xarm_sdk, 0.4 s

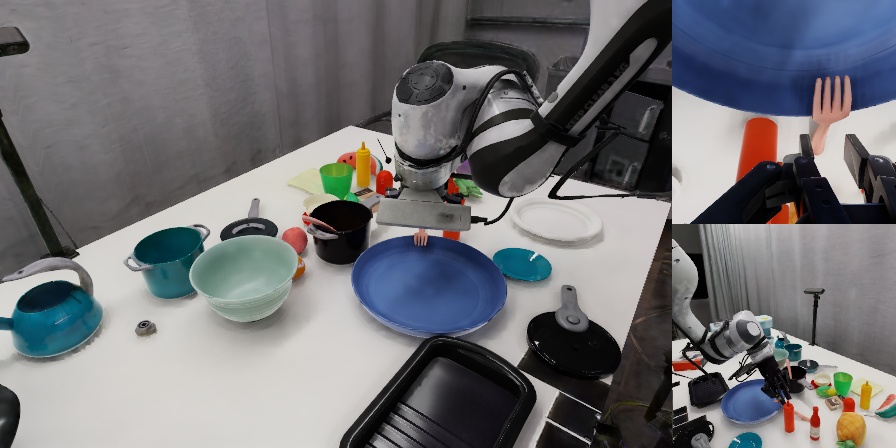R 640 -53 59, 21 -45 -87, 90 43 0, 30. Camera 295 572 492, 57 -63 -53, -76 -65 -4
arm.set_servo_cartesian([640.5, -52.7, 59.4, -179.9, 29.5, 115.6])
arm.set_gripper_position(287)

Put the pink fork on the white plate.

arm.set_servo_cartesian([647.4, -63.7, 42.0, -180.0, 30.1, 115.4])
